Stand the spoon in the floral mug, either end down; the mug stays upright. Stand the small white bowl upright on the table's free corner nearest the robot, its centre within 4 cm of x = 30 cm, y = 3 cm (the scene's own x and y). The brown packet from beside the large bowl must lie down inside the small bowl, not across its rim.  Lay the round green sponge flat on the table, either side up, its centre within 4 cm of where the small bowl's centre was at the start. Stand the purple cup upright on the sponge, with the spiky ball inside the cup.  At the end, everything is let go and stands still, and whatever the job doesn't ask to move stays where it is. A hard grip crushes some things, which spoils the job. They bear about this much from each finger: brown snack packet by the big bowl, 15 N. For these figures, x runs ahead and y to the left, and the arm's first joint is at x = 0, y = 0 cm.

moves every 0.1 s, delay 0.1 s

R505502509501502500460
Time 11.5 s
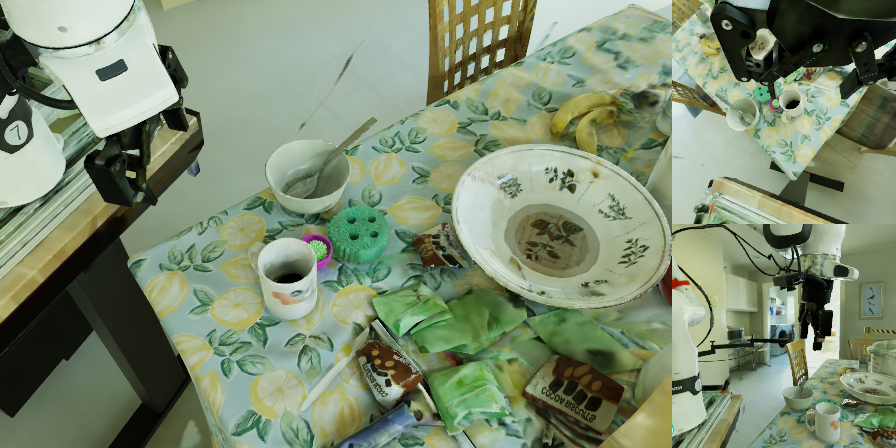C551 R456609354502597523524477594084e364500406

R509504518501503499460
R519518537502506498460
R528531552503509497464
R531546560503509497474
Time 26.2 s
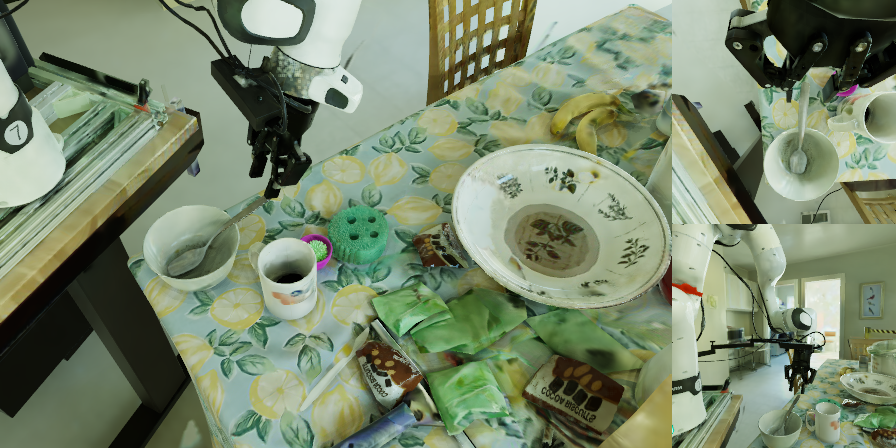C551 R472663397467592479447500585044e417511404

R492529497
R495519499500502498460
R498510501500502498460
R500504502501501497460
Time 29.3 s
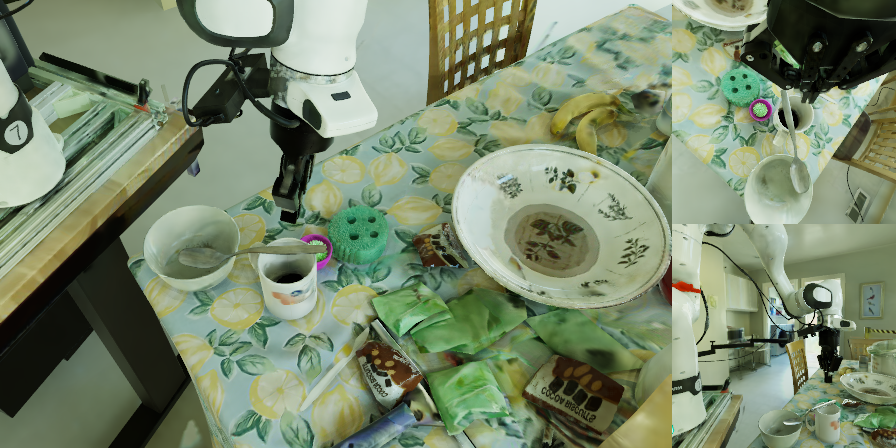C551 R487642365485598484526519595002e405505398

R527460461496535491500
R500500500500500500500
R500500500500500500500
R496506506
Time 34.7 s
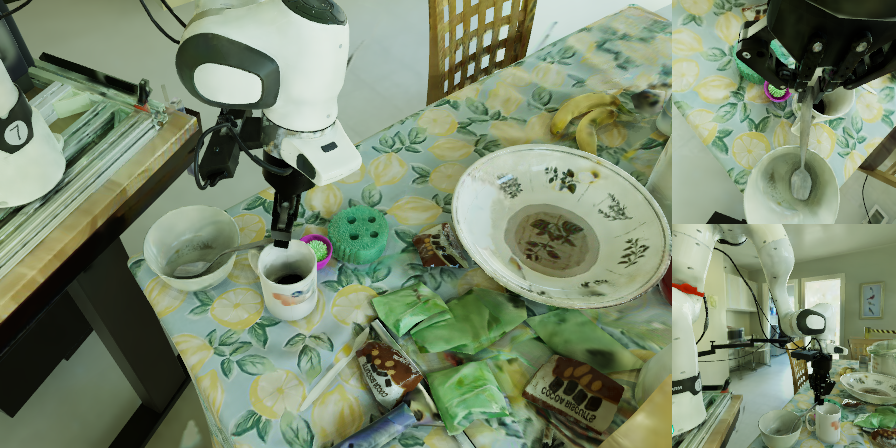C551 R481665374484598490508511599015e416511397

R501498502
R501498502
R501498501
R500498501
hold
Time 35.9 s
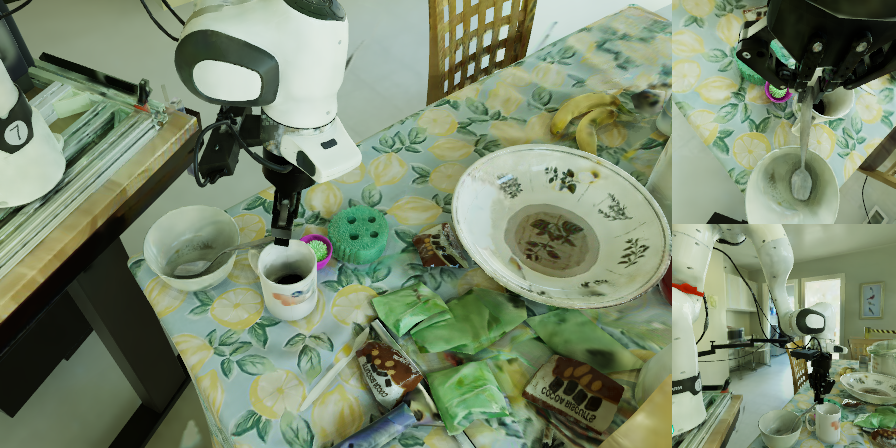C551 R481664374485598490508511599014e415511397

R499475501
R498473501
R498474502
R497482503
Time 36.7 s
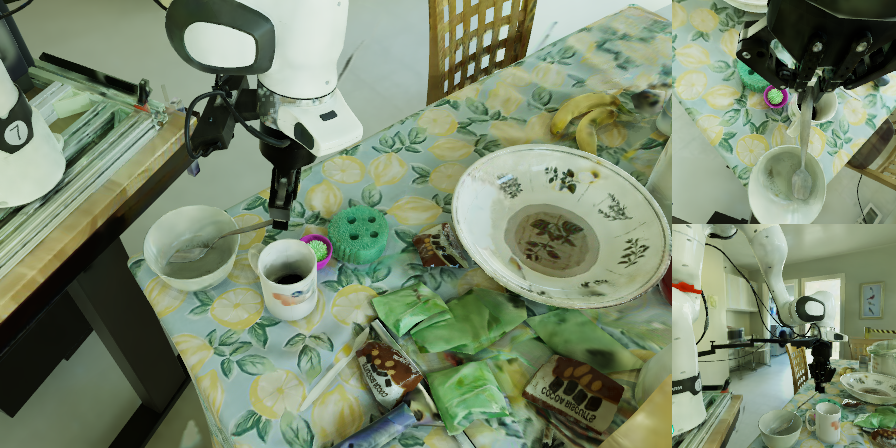C551 R481654373485598489508512599014e408507398

R500501503
R501500503
R501500502
hold
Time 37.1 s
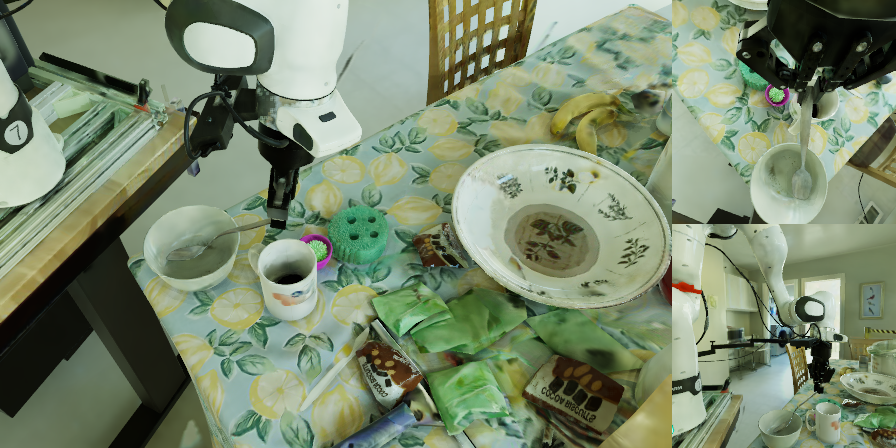C551 R481654374485598490508511599014e408507399

hold
R502500499
R502500498
R502500498
R501500499
hold
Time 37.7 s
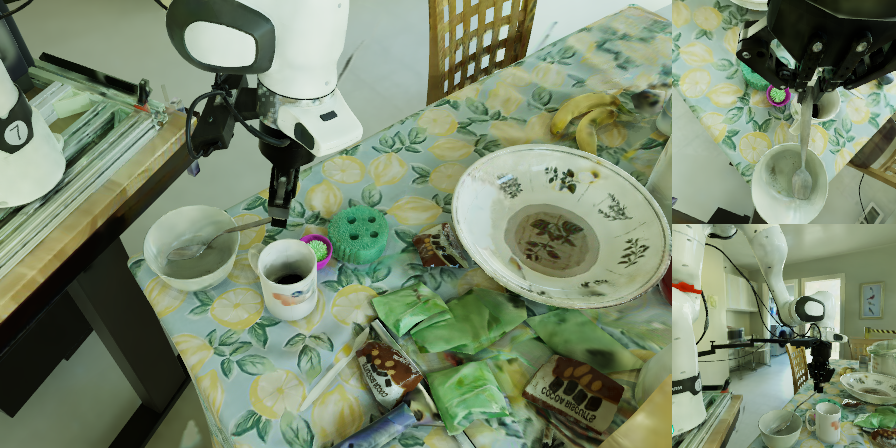C551 R481654374484598490508511599014e408507399

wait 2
R500490499
R500479499
R499467490498507497490
R497457481496514494490
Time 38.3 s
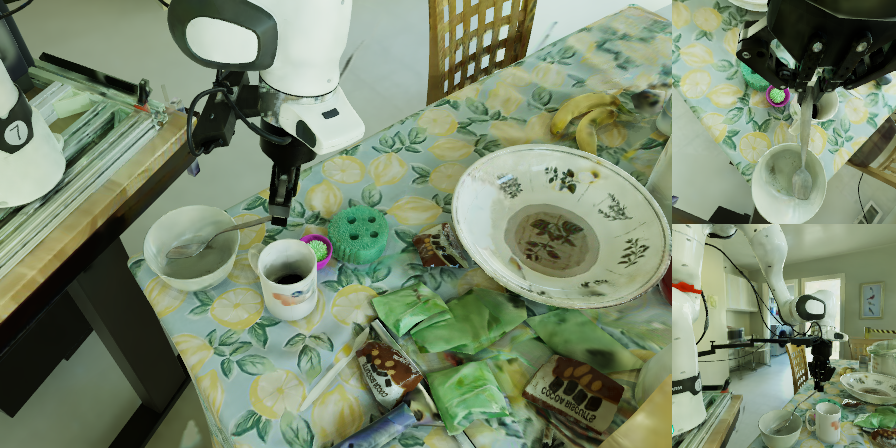C551 R481652374484598490508511599014e407506399

R496452469494523491490
R495451461492530489490
R498453456491533488490
R501455455491534488490
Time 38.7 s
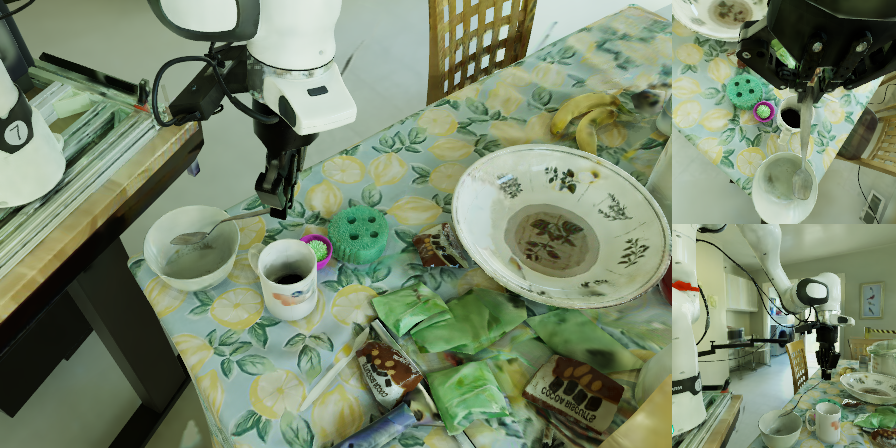C551 R483639365490599489530514594014e398503399

R508457456490534489490
R515458456490535489490
R522460457490535489490
R527463458490535489490
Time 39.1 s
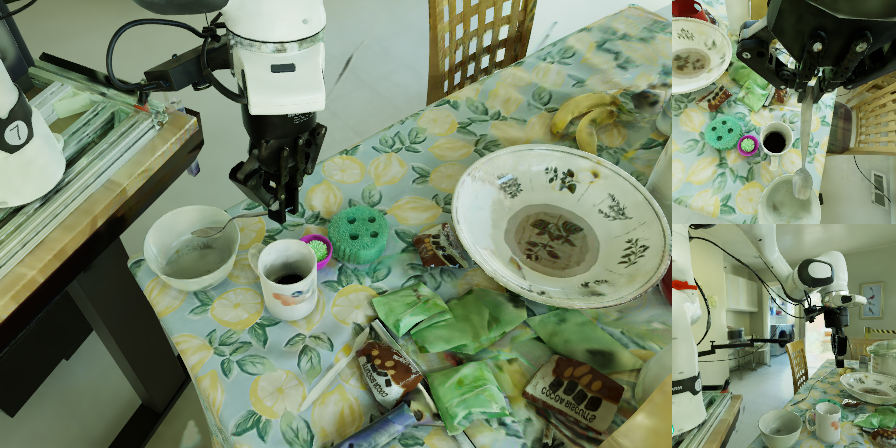C551 R486625352497599484561514578014e391501399

R522469462490535489490
R517474465490535490490
R505483472490535490490
R497489477490535490490
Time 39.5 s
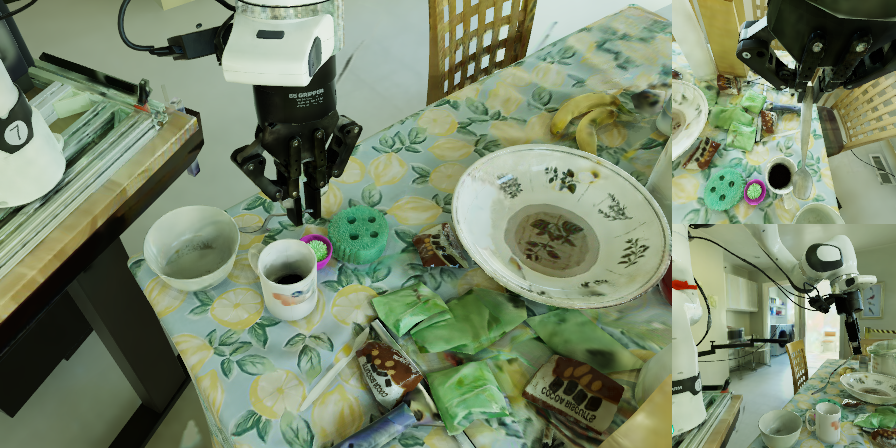C551 R492615342502597476586511551014e390501399

R484497484490535489490
R475501491490535488490
R474509497492527490490
R477514502494519491490
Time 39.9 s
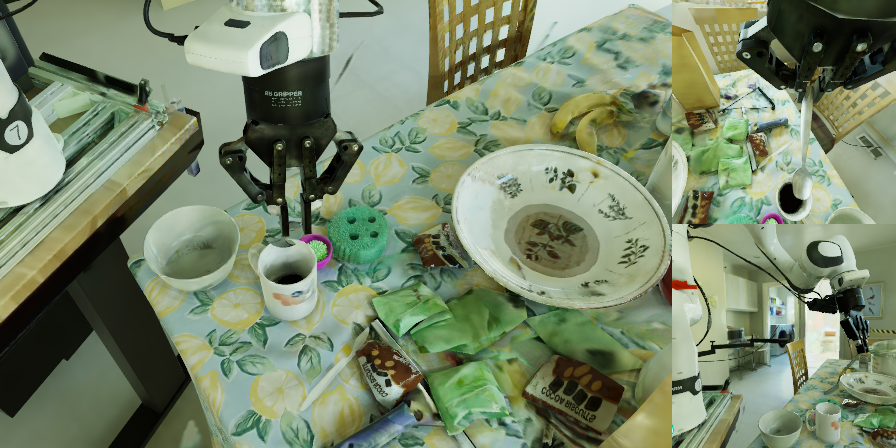C551 R489614336500595467598506517014e389501399

R485512504496511493490
R492508503497505495490
R497504502497502496490
R500501502497501496490
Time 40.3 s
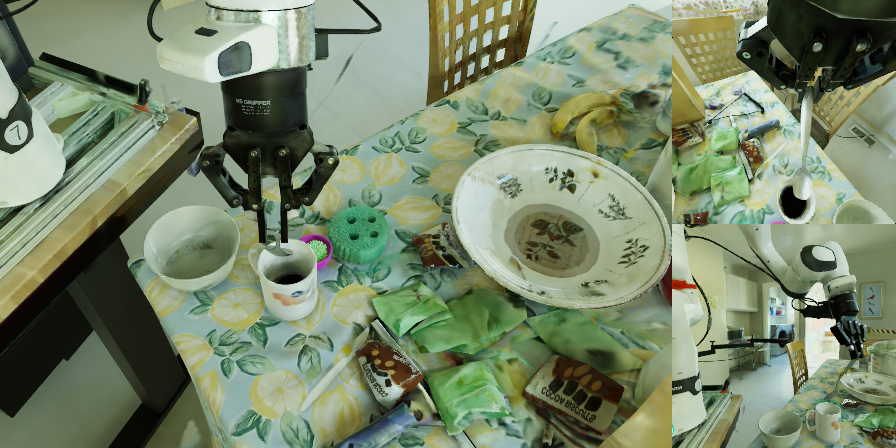C551 R484617337499594465600503505014e387501400

R500500502498500497490
R500501502498500497490
hold
hold
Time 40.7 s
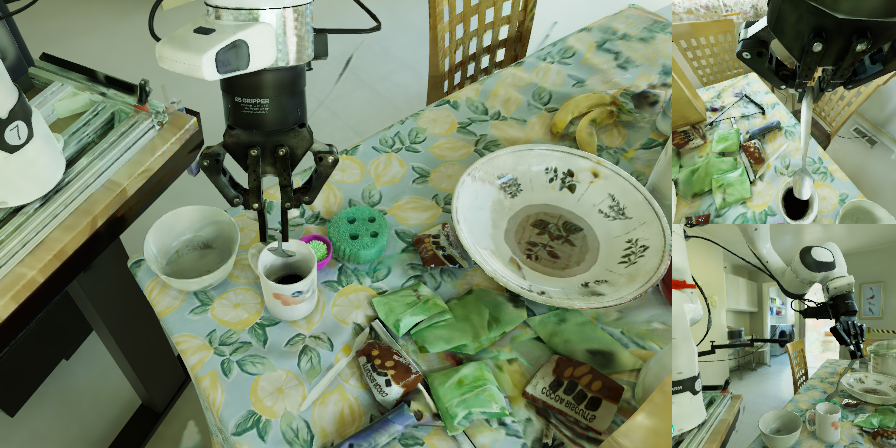C551 R485617337500593464600502504014e387500400

hold
hold
hold
hold
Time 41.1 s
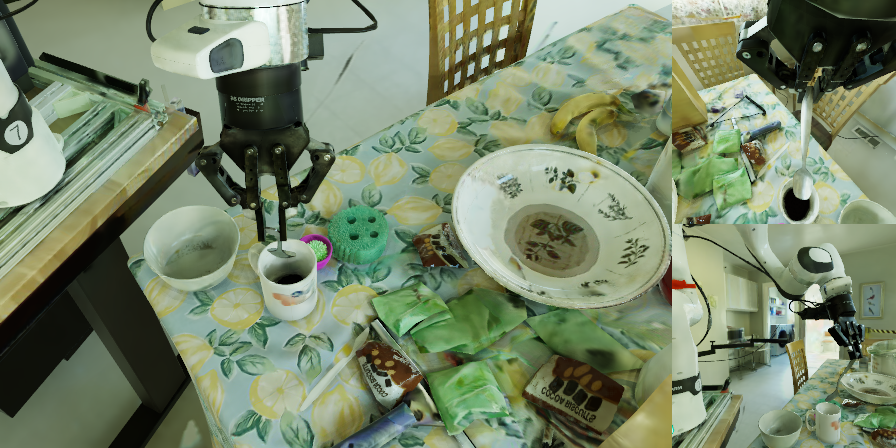C551 R484617337501593463600500504014e386500400

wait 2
R502510501
R503520502
R504533505
R504544506
R504549506
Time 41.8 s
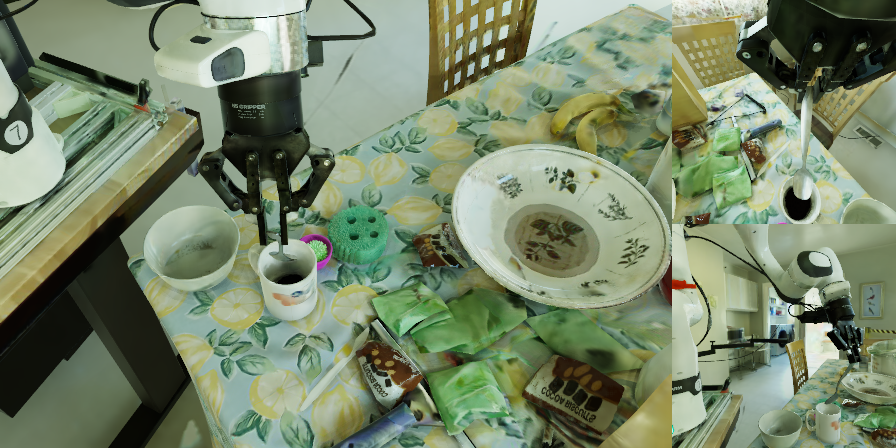C551 R484621338502593462600500505014e388501400

R503550505
R503545502
R503540500
R504532498
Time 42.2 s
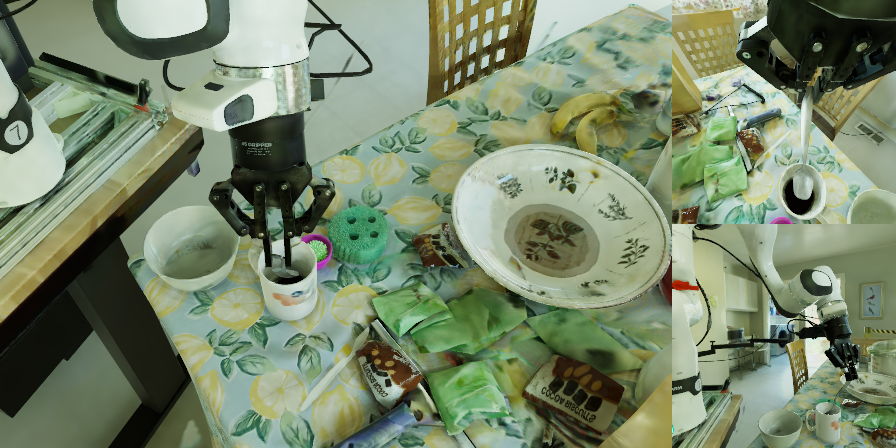C551 R484634341502593463600500505014e395503397

R504526497
R504517496
R504510495
R505505495
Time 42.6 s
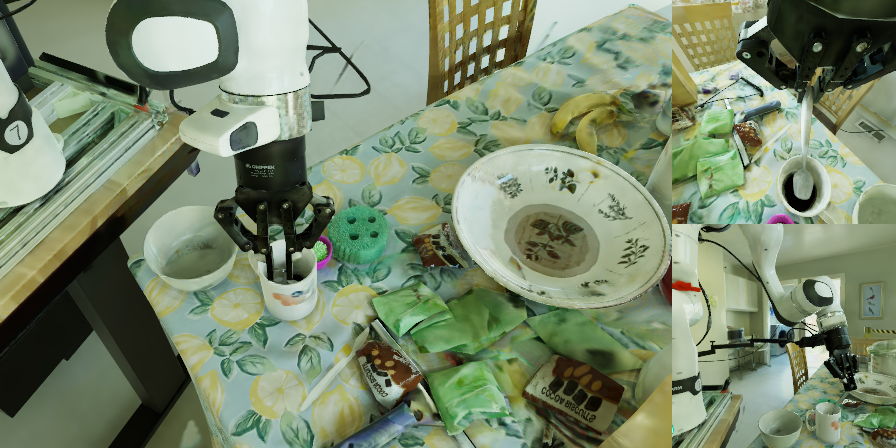C551 R484641341501593463600500505014e400504395

R505502495
R505502495500500500526
R503502496500500500526
R501502497500500500525
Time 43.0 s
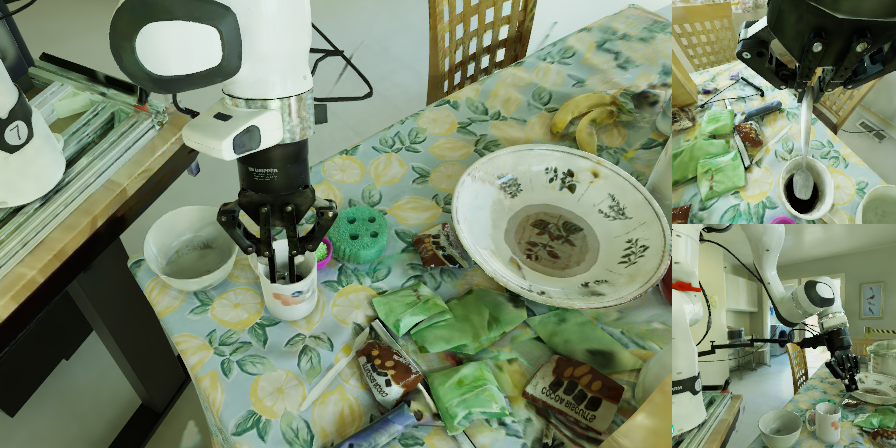C551 R485641340501593463600500504019e401505394

R500502499500500500517
R500501501500500500508
hold
R500500502
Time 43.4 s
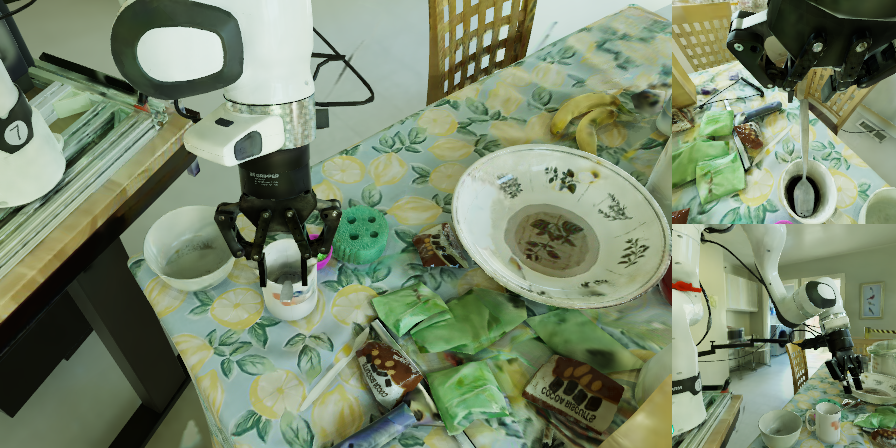C551 R485642340501593463600500504040e402505394

R500499502
hold
hold
hold
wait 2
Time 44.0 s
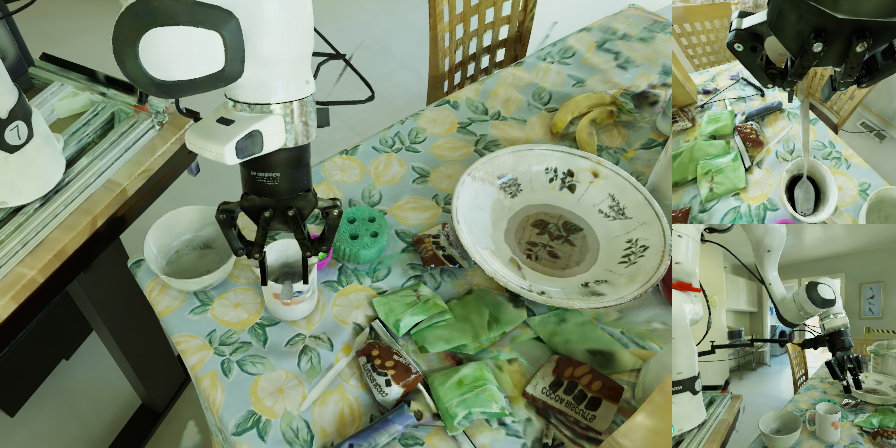C551 R485642340502593463600500504040e402505394

R498489504
R498479508
R504472520502499501506
R508467530504497502506
R519490543505496503505
R529515551506495503500
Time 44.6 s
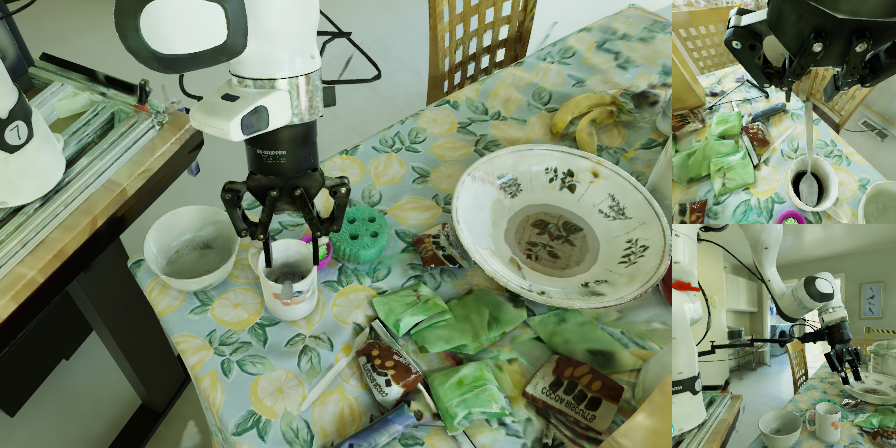C551 R488637343503593464600498504047e399504396

R535541553506496503500
R540558551506497504500
R544569547506498503500
R548574544506498502500
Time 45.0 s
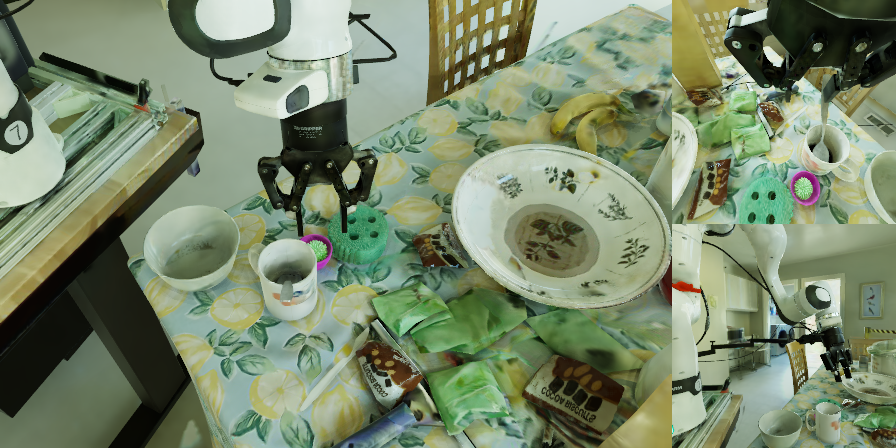C551 R497644360504595468599500511047e407507398

R545576539506498502500
R541577534506497502500
R530567522505498501500
R521556512505499501500
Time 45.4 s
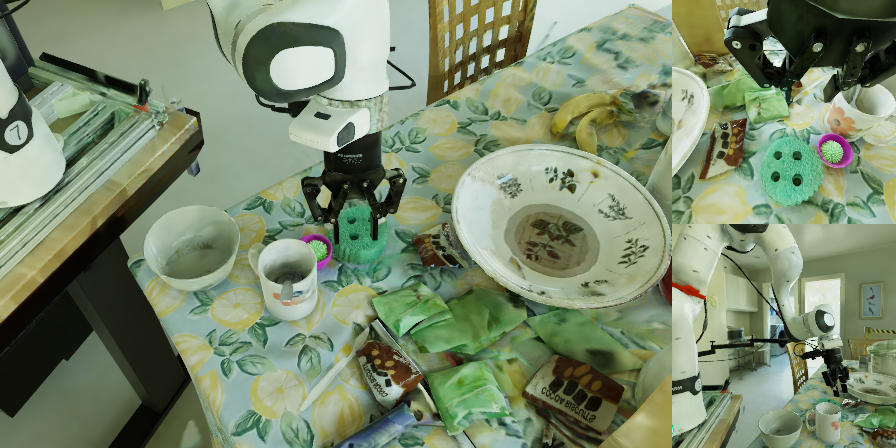C551 R508665372503596473599501514047e425518397

R513536504503500500500
R509518501
R507506499
R505500500
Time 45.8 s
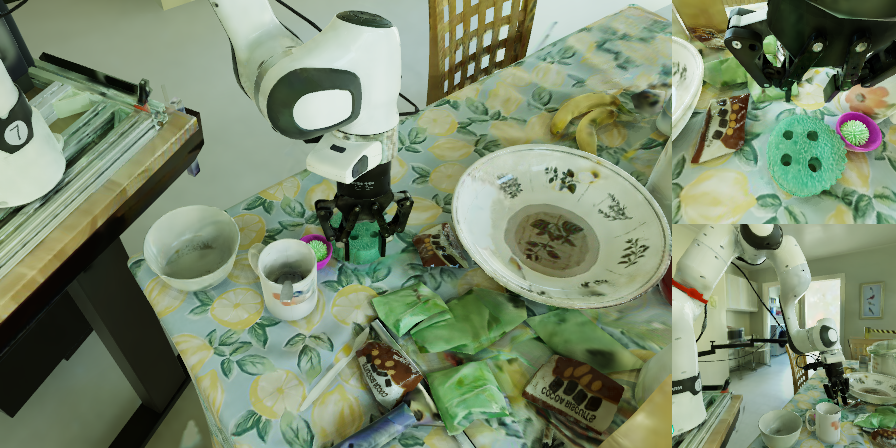C551 R511676374502597475599501515047e434526396

R504499500
R502500500
hold
hold
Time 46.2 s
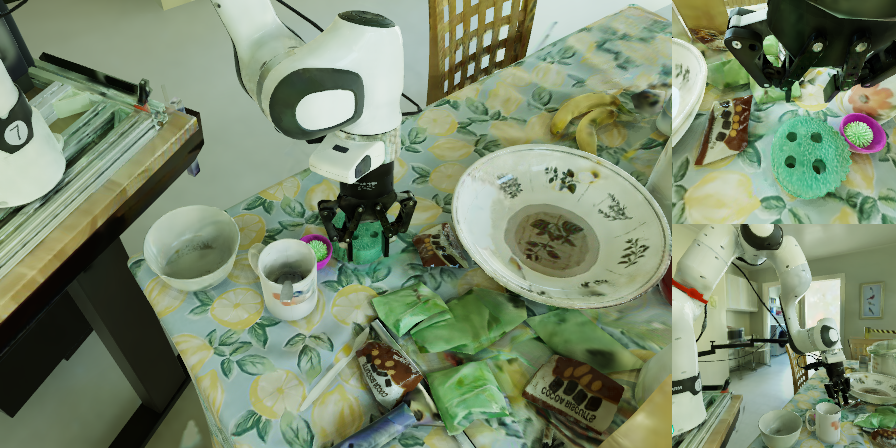C551 R512676374503597475599501515047e435527396

hold
R500510501
R501519502
R501527502
R502533501
R504525506500496500500
R505515512499491500500
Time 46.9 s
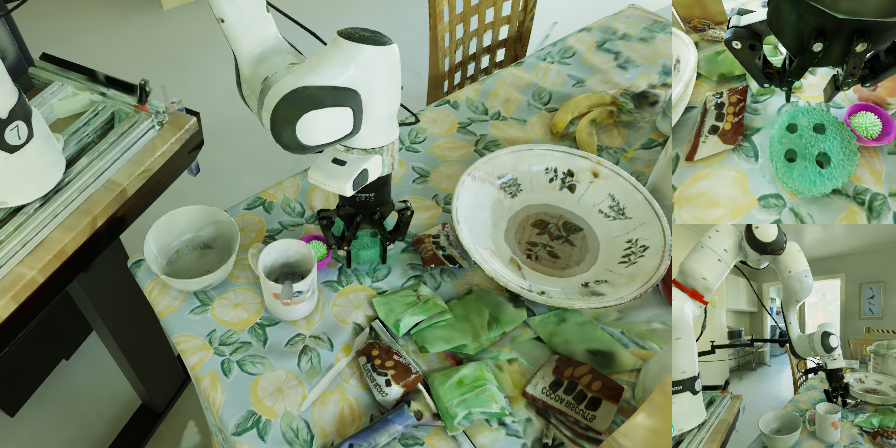C551 R512683374503597477599500514047e437530395

R506506517499487500500
R506500519498484500500
R504498522499480501500
R502498525501477501500
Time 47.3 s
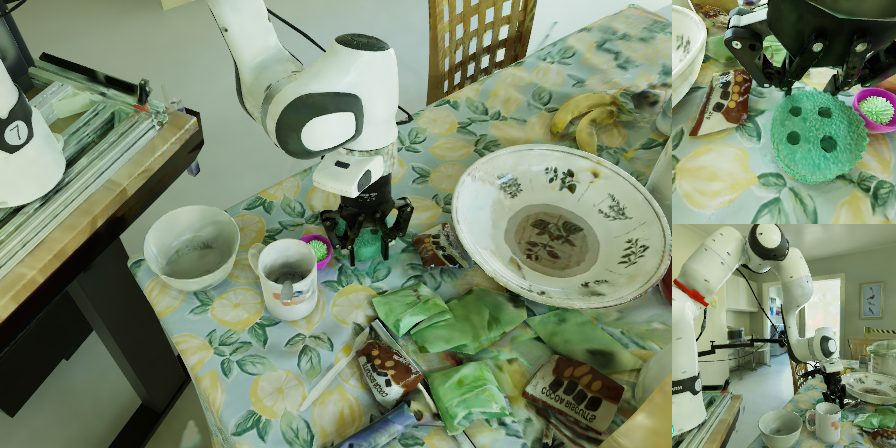C551 R513686379505597478598500521047e439532396

R498499531503472502500
R494499537505468504500
R487498540506467505500
R483497540507467505500
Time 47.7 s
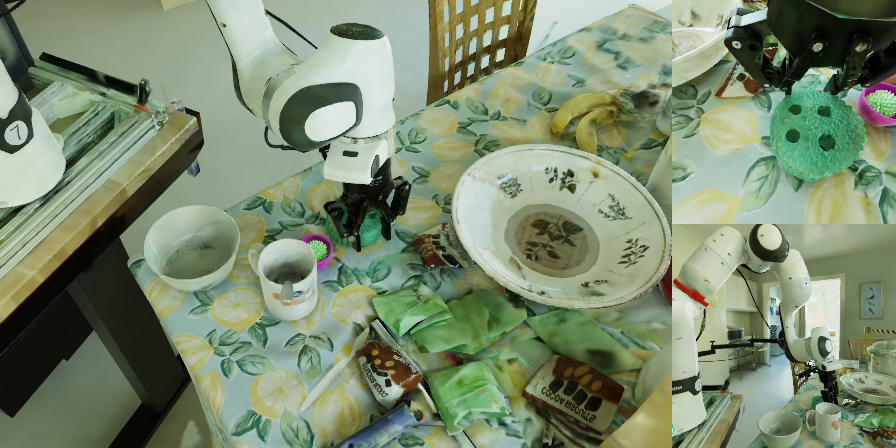C551 R515686389509598483588500547047e440532397

R478496538506469505500
R473494536506471506500
R469493534505473506500
R466491533505475506500
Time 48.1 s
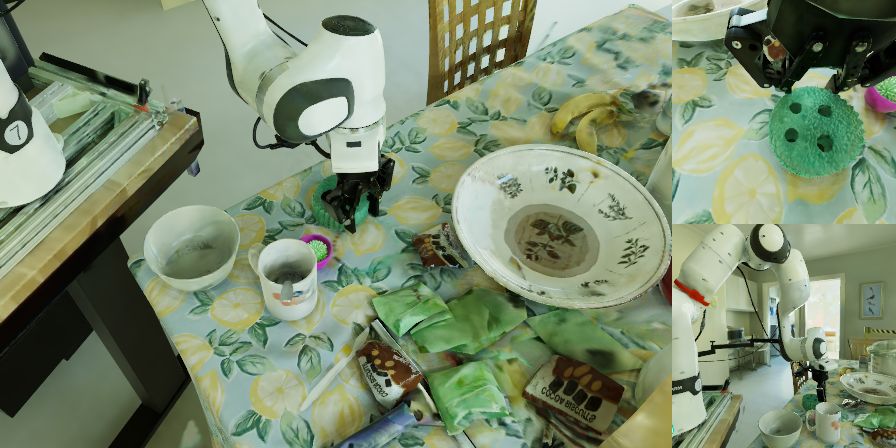C551 R511687401508599492572500570047e439532394

R465492528504479506500
R465494523503482506500
R472494514501487504500
R480493506500491503500
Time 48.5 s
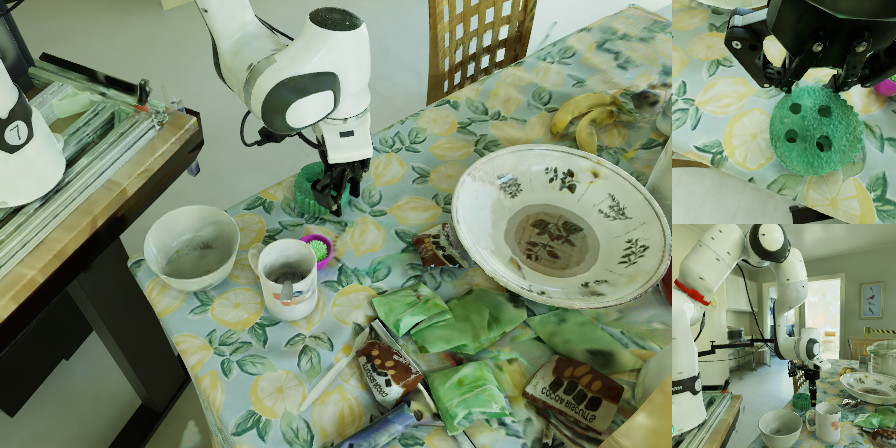C551 R505688410504600498559499581047e438531391

R487492501499494502500
R490491499499496502500
R491491498499496501500
R491491498499497501500
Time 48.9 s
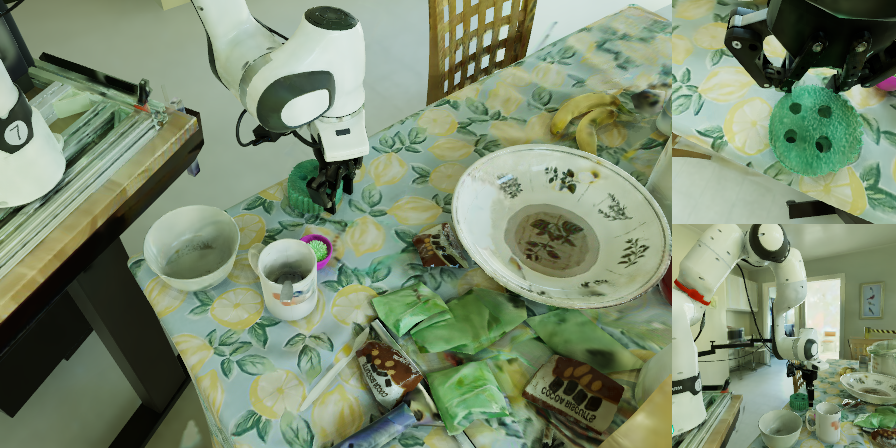C551 R502688412503600499554499584047e437531391

R492492498499498501500
R494494498
R496497499
hold
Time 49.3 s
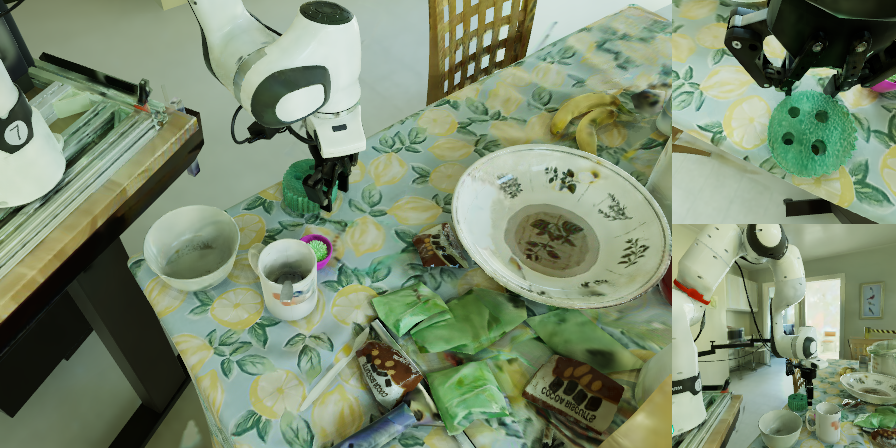C551 R500686412503600499553500585047e436529391

hold
R501502500
R502502500
R502502500
R502502500
R502502500
R502502500
R502502500
R502502500
R505491499
R508480497
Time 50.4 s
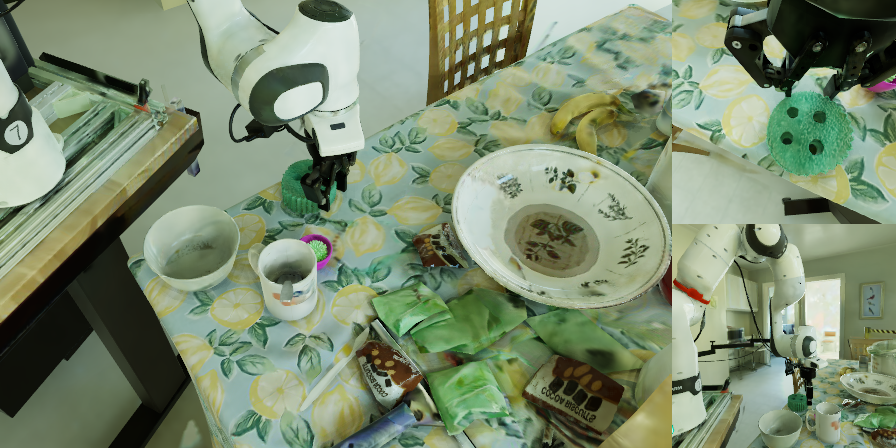C551 R499685412502600498553500585047e435528391

R510471496501505500460
R509465494503510500460
R508467492506519499460
R506472490508526499466
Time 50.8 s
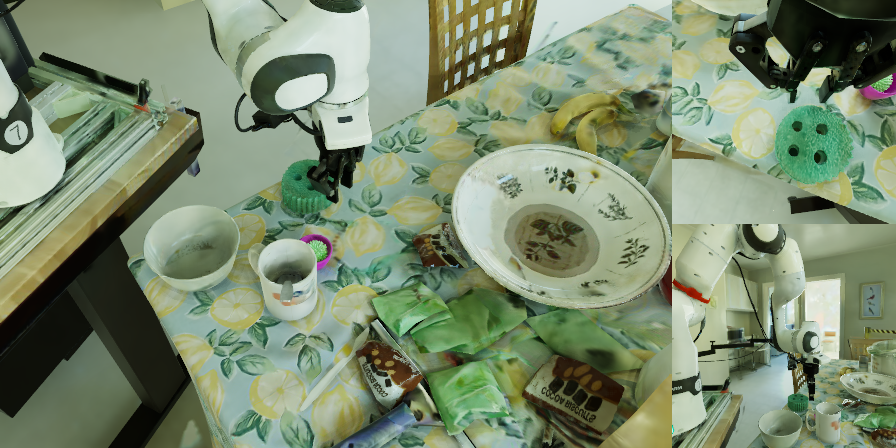C551 R503679411502600501559498581029e432526389

R505479487510531499476
R505483485510534500485
R509485483511536499495
R513485481511537499500
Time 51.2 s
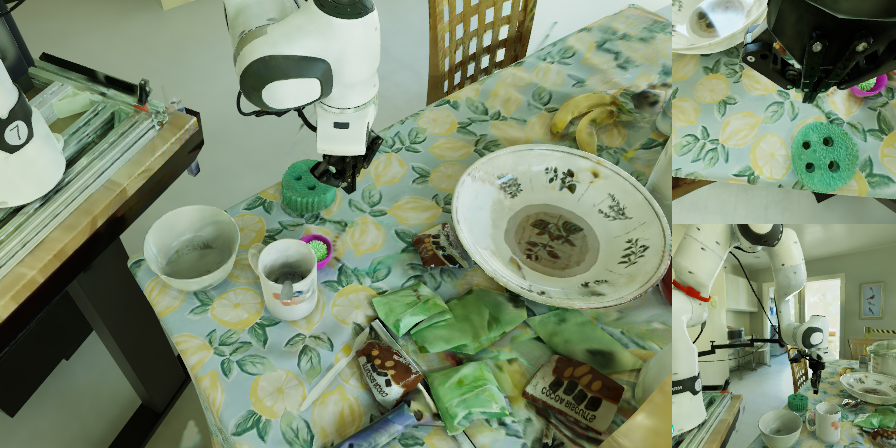C551 R506674406504599511580491559001e428523385

R519486476511538498500
R524487472511538498500
R530489467511538497500
R535491465511538497500
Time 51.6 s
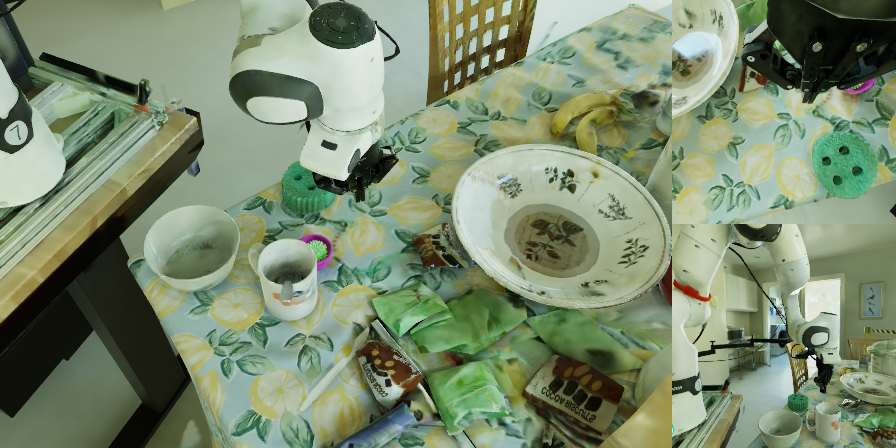C551 R510670398510598520596486525001e425523380

R539495462512538497500
R542499461512539498500
R543502462513539498500
R543504463513539498500
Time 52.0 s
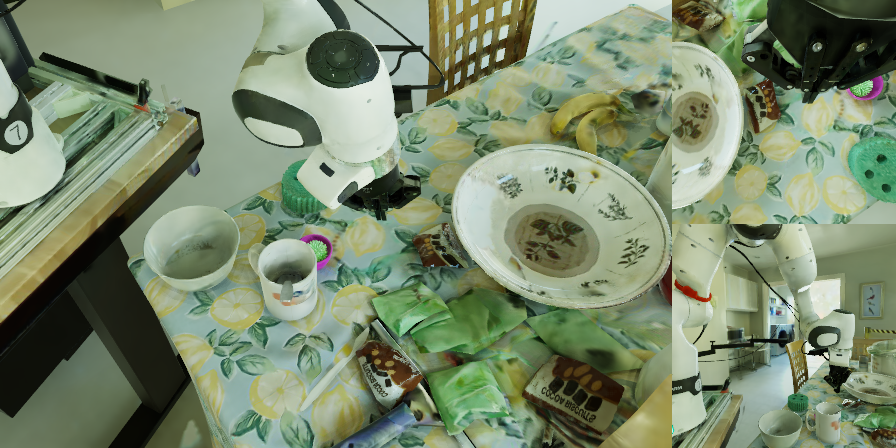C551 R519667385519595525598484487001e424525374

R540506467513539497500
R537507470513539497500
R533509475512538498500
R531510478512538498500
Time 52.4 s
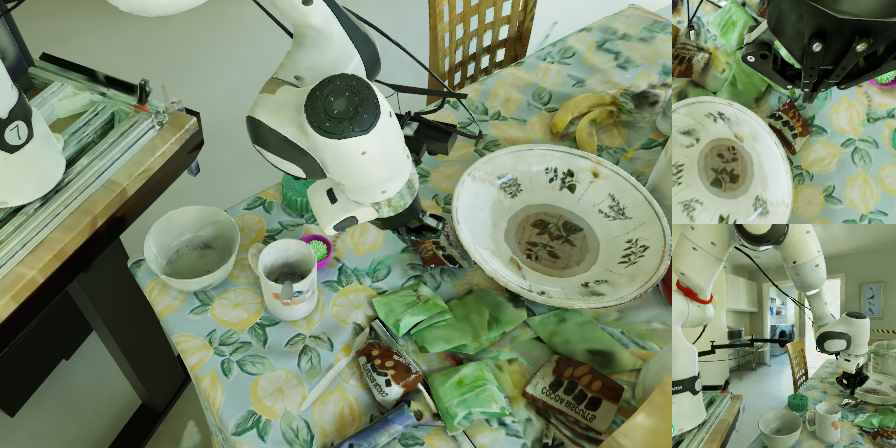C551 R528668375531591527585486450001e426530369

R528511482512539498500
R525512484512539498500
R521513488512538498500
R517514491512538498500
